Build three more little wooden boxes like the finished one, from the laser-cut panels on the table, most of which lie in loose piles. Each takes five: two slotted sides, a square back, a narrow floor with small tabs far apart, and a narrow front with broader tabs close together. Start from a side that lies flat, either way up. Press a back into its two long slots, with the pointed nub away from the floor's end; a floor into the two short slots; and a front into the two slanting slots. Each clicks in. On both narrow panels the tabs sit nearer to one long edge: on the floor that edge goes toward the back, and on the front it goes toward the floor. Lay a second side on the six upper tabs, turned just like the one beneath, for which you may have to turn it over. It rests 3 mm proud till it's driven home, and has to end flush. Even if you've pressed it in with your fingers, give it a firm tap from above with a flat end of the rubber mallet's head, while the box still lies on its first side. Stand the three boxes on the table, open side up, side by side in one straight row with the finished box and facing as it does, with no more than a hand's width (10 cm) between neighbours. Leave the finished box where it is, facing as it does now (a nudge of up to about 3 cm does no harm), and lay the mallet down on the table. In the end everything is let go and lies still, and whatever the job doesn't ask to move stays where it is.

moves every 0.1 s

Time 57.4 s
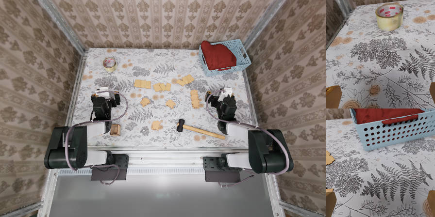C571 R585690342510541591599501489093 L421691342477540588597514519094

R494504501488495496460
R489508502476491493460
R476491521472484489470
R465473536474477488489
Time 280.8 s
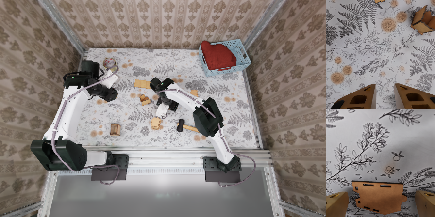C571 R512710325510599498409510539067 L440670330518594528586499449019

R498499499505499510500
R497491503506500511500
R498492502503500508500
R499493500501499506500
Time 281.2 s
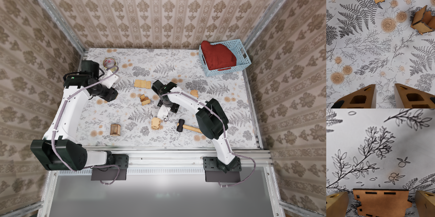C571 R513711324505600502408504540067 L440670330518594528586499449019

R499494498500499505500
R499495498499499505500
R499496498499499505500
R499496498499499504500
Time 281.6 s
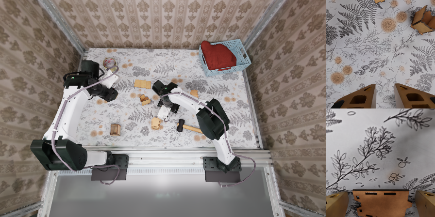C571 R513711324504600503408502540067 L440670330518594528586499449019

R499496498499499504500
R499497498498499504500
R499497498498499504500
R499498498498499503500
R499498498499499503500
R499499498499499503500
R499500498499499503500
R500501498498499503500
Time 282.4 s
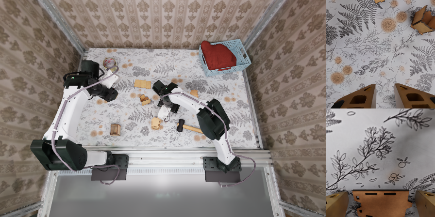C571 R513711324503600503408502540067 L440670330518594528586499449019

R500502498498499503500
R500502497498499503500
R500502497498499503500
R500502497498499503500
R500502497498499502500
R500501497498499502500
R500501497498499502500
R500501498498499502500
R500501498498499502500
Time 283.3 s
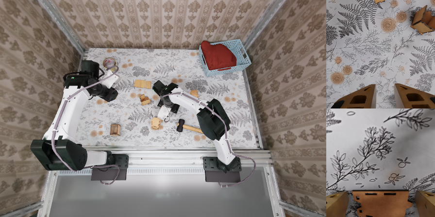C571 R513711324503600504408501540067 L440670330518594528586499449019

R500502497498499502477
R500501497498499502477
R501501497497499502488
R501501497497499502491
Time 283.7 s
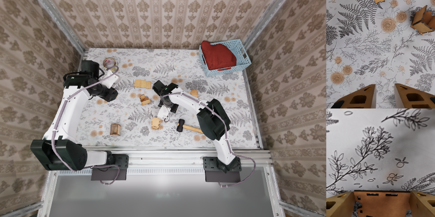C571 R512711325503600504408501540054 L440670330518594528586499449019

R501501497497499502491
R501501497497499502491
R501501497497499502490
R501501497497499502490
R501501497497499502490
R501501497498499502490
R501501497498499502490
R501501497498499502490
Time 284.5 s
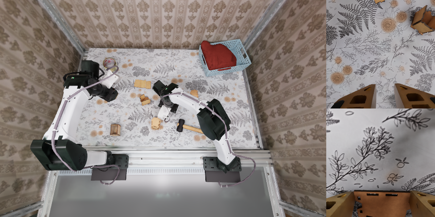C571 R512711324502600504408501539054 L440670330518594528586499449019

R501501497
R501501497
R500487499 L511498518506494491540
R500472500 L522497535512487482540
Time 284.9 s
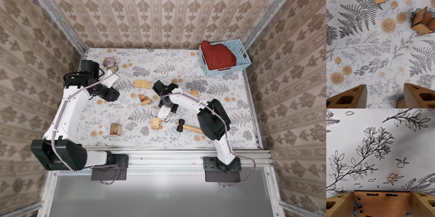C571 R513711324502600503408501539054 L440670331519593530587498452048

R487454507500501508490 L534499545514483473534
R473436516503502515490 L542502548513483467515
R465447526507505526490 L546501547511485464508
R466464528507508533490 L551500545510487462500
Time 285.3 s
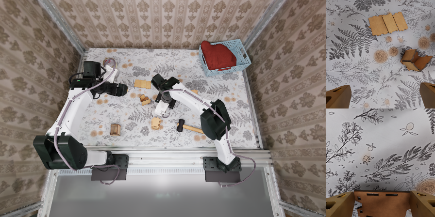C571 R506702328490599504409489540054 L448672341535583544592478468073

R469476530507510537490 L554498539508490460500
R464473536510510542490 L555494534507492459500
R459461540515508546490 L555489528505495458500
R458449540517506549490 L555486522503498457500
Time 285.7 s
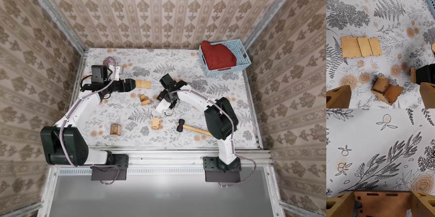C571 R504707332464593506421466550054 L461674348556565551582447477073

R461437538519503551490 L554483513500501457500
R465430537521500552490 L553481506499504458500
R474423528522497551490 L552480495497508459500
R480416521524494550490 L550478488495512460500
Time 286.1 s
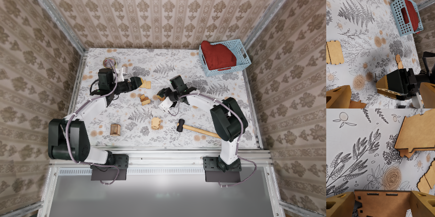C571 R500703336432572514442435550054 L474673348577542549556419482073

R488407509527491549490 L547478478493516463500
R494402500530488548490 L545478470492519465500
R502401485532484545490 L541481460490521469500
R508401474534481543490 L537485454489523473500
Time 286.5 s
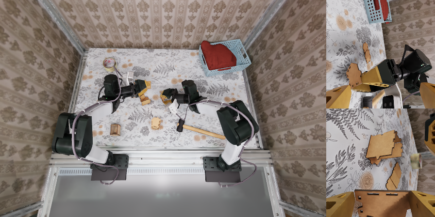C571 R502694334412544518465415540054 L485671341591523536528405488073

R513410462533481537490 L531488453489523478500
R516417455533481532490 L527490453490523482500
R512429456530484525490 L523493457492520486500
R508438460528487520490 L521496460493518489500
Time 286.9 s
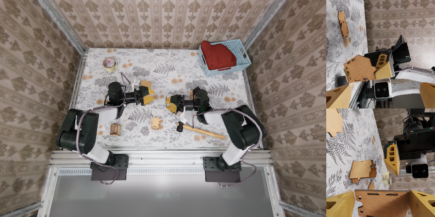C571 R509682319401514509488403520054 L493670327599507515507400501073

R498449470522490515490 L519499468495514493500
R490458478517492511490 L518501475497512495500
R490463489514495509490 L513500483500508497500
R492467493512496507490 L508501489501506498500
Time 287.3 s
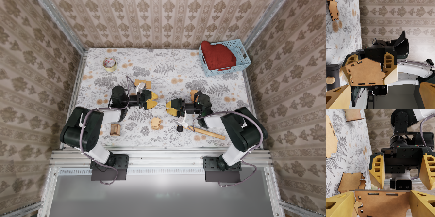C571 R508677313400507503493401511054 L497670321600504506503400506073

R496470497511498506490 L505502492502504499500
R498471499510498506490 L504502493502504499500
R498472499510499506490 L504502493502503499500
R498471499510499506490 L504502493502503499500
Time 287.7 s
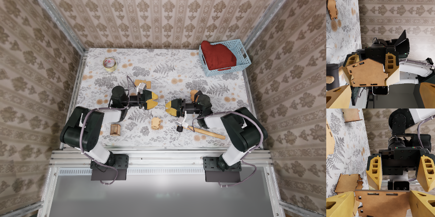C571 R507676312400507503494401509054 L497670321600503505503400506073

R498475499508499505490 L504502494501503499500
R498482499506499504490 L503502496
R498491500503499502490 L501501498
R499497501
